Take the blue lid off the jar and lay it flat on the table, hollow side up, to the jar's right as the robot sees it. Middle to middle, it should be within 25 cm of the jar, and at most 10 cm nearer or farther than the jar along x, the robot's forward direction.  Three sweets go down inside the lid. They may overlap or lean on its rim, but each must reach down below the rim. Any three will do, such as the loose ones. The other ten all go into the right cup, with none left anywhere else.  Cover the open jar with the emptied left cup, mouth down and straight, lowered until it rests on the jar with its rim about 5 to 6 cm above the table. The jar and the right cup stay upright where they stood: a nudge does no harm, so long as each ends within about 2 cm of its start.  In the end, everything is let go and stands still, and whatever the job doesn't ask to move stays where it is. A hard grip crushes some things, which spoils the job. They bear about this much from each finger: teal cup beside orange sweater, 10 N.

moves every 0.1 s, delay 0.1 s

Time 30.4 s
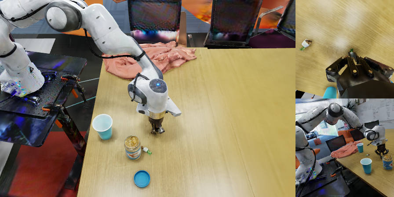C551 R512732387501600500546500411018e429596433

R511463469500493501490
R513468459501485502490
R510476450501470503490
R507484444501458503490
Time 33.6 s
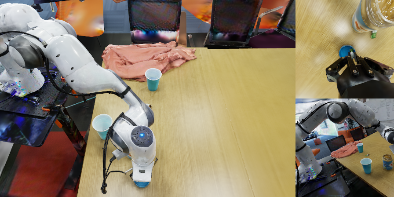C551 R497726329501600500576499565018e418600394

hold
hold
hold
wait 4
R501501499500500500514
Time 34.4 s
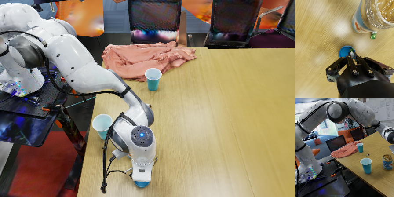C551 R497726329500600501576499565018e418600394

R501500499500500500512
R501500499500500500512
R501500499500500500505
R501493499
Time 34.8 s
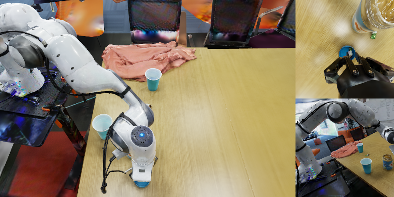C551 R497726329500600501576499565029e418600394

R501487499
R510475517
R519464537
R527467561501498501500
